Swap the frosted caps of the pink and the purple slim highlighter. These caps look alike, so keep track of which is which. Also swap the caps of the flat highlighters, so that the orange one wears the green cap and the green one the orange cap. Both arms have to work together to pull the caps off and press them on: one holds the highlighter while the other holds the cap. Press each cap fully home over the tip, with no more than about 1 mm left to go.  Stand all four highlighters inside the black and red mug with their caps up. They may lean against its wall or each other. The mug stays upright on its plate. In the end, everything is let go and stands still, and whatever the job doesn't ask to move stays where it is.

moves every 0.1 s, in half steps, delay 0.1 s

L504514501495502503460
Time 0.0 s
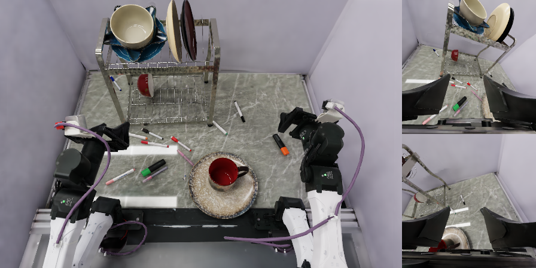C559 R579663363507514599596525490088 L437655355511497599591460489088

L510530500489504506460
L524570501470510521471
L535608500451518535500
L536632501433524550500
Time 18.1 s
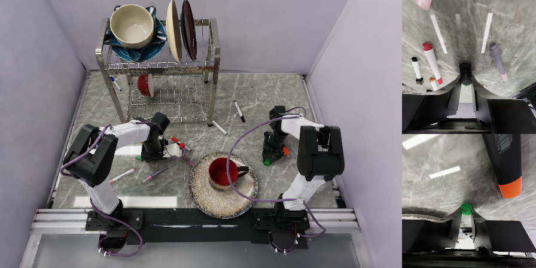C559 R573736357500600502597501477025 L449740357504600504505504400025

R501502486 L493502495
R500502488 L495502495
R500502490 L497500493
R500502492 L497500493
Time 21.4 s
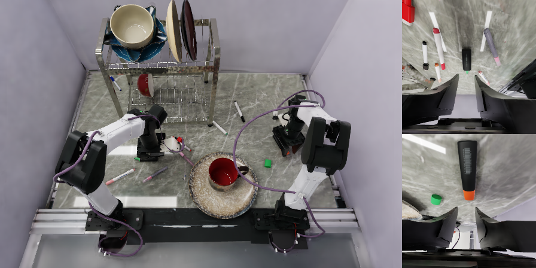C559 R594728364499600497593502537047 L447727357503600503505503400043

R506486523508494500500
R504486523508496500500
R505488519506498499500
R502494513
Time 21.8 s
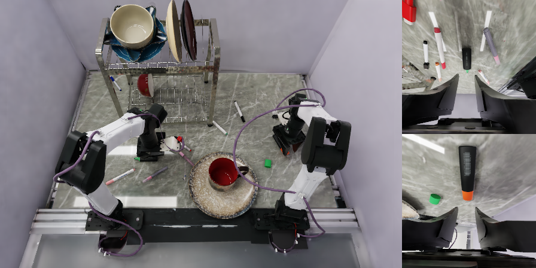C559 R595727366499600499592501539047 L447727356502600502505502400043

R501498504
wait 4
R497516504
R497530507500498500500
R497532507
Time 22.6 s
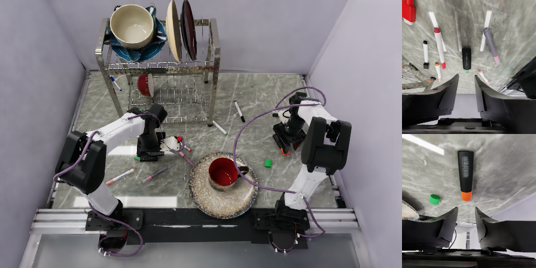C559 R595728367499600499592501540047 L447727356502600502505502400043

R497536507
R497534504
R498536500
R497538493
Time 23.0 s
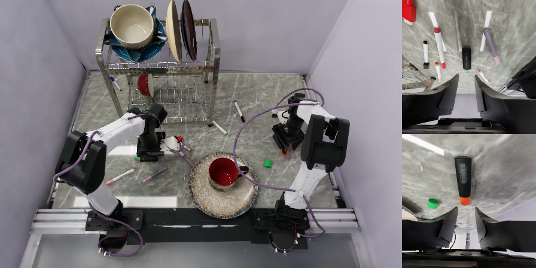C559 R596731369500600500592500540047 L447727356502600502505502400043

R496538489
R496536489
R496532491
R496530491
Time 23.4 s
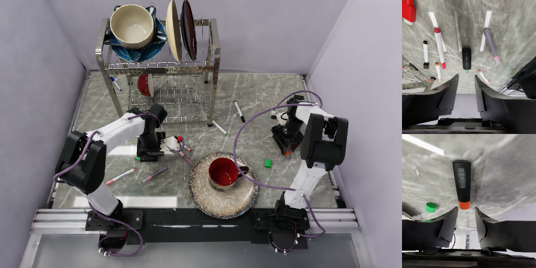C559 R596734369500600500592500540047 L447727356502600502505502400043

R496526489
R494522487
R494520487
R494518487
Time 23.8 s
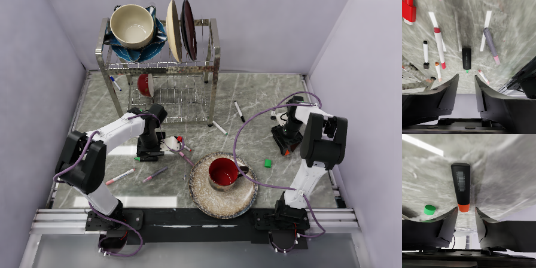C559 R596735369500600501592500540047 L447727356502600502505502400043

R496518487
R497518485
R496514487
R497508493
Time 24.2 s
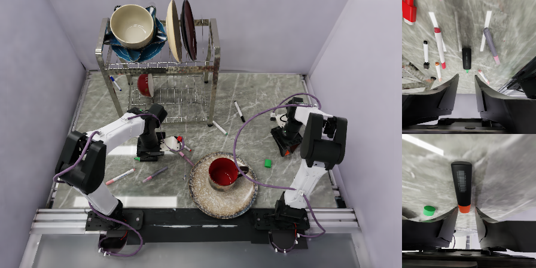C559 R595736367499600500592501540047 L447727356502600503505502400043

R498506498
R498506498
R498504498
R498502498
R498502498500500500460
R498502498500500500460
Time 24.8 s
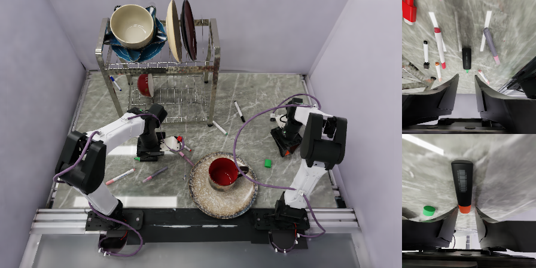C559 R596736368500600500592500540036 L447727356502600503505502400043

R496502497500500502464
R496502497500500502475
R496502497500500502475
R496502497500500502475
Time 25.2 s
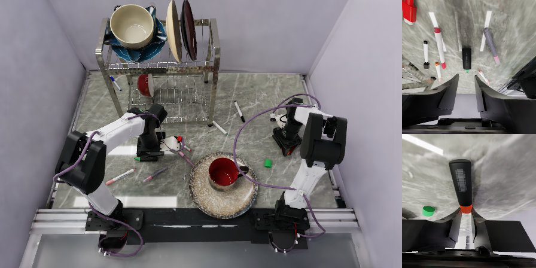C559 R596736368500600500592500540025 L447727356502600503505502400043

R496486497 L507492495501490494511
R496470497 L516482489504482489511
R481428494509488506490 L533462478510458471508
R463386491521476508490 L547448468513436456500
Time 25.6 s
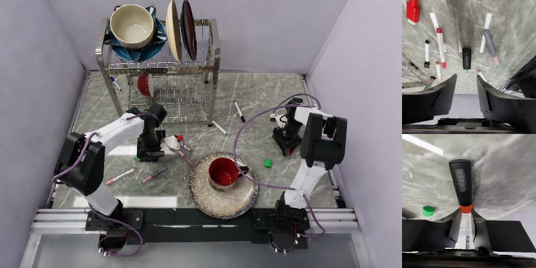C559 R595736367500600499592501540025 L449724356507600506511505401054

R425362486542454516490 L553446457507420440500
R390358479557436521490 L556454452499412429500
R369392463562422526490 L558462454487410420500
R363422460562416526490 L558466460480412415500
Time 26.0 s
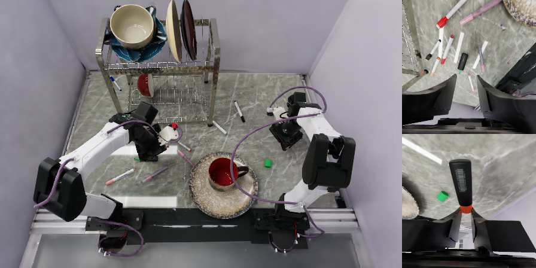C559 R584716364491597523579493560025 L457713351533592521547504412054

R371440469564414526490 L561462467471418407500
R375442484568412527490 L567458470466426402500
R379438495574410526490 L569452470459438396500
R378434497578408527490 L573446471453448393500
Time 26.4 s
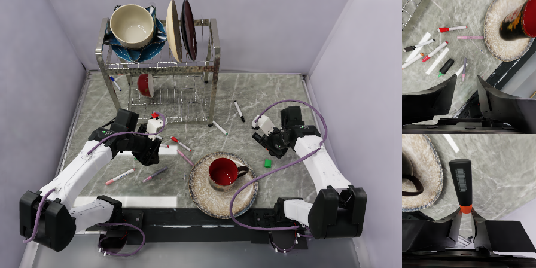C559 R568710357468585541551479583025 L465705346559574531571469437054

R379432495580408527490 L575438469446462390500
R377428495582408528490 L575430467440474389500
R377426493584408528490 L578420464433490392500
R376422489586408529490 L579412460428504395500
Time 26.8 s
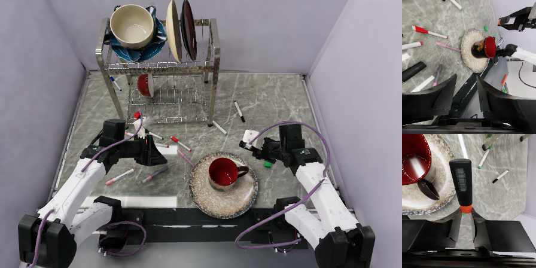C559 R554705354441565548519453586025 L474697341584546530554424464054

R375418484588410529490 L588400456425520404500
R371410482590410531490 L594394453423532412500
R368404477593412534490 L591408460439536434500
R369400473595412536490 L581430471450532450500
